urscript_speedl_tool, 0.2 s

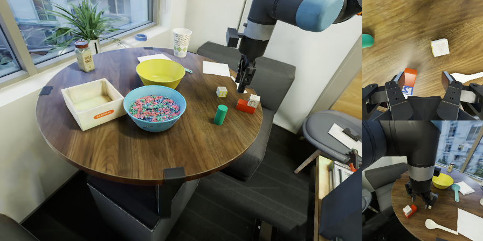R 227 315 562, 0 100 0, 12 0 99, 60. Camera 392, 6 66 75, 100 -10 0

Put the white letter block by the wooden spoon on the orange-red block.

speedl(in_tool([0.031, 0.026, 0.012, 0.01, 0.00, -0.16]), a=5)
rq_move(74)
